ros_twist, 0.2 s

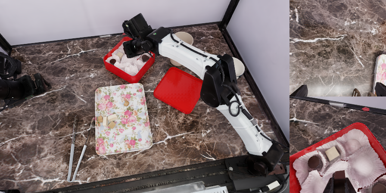R 550 -22 91, 57 36 -74, 36 -92 -16, 16. L 359 331 141, 44 -21 -88, 14 -95 29, 95. Camera -35 4 716, 48 -8 -88, -16 -99 0

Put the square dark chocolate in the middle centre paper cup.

right_twist: {linear: {x: -0.001, y: -0.001, z: 0.002}, angular: {x: 0.00, y: 0.00, z: 0.01}}
right_gripper: {position: 0.000}
left_twist: {linear: {x: 0.000, y: 0.000, z: 0.000}, angular: {x: 0.00, y: 0.00, z: 0.00}}
left_gripper: {position: 0.095}
